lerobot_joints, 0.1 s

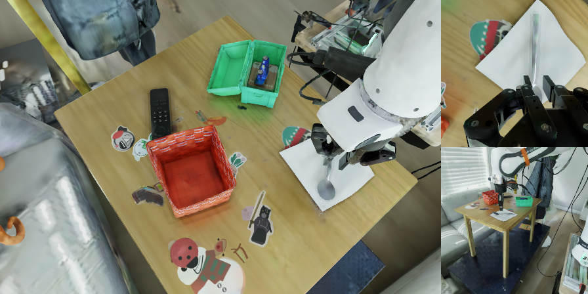R joints 10 6 4 -110 -1 117 -17, 570 148 53, 0 0 -100, -55 84 0, 24. Camera 873 178 550, -28 -34 -90, -77 64 0
{"j1.pos": 10.5, "j2.pos": 6.5, "j3.pos": 4.4, "j4.pos": -109.5, "j5.pos": -1.1, "j6.pos": 117.1, "j7.pos": -17.2, "grip.pos": 27}

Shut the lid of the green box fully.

{"j1.pos": 7.4, "j2.pos": 3.0, "j3.pos": 1.9, "j4.pos": -105.0, "j5.pos": 2.5, "j6.pos": 107.7, "j7.pos": -23.8, "grip.pos": 26}
